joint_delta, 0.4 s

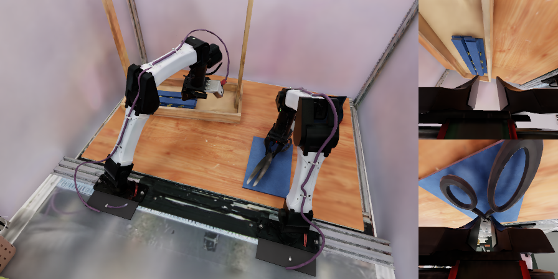R joints 13 114 83 -68 -4 30, 289 -209 41, -17 4 -98, -31 -95 1, 25. L joints -27 128 130 -89 -13 57, 404 178 156, 15 18 -97, -98 -11 -17, 45. Camera -325 -133 810, 61 18 -77, 28 -96 0

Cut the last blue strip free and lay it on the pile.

R501507468555505502475 L457394422473497438499
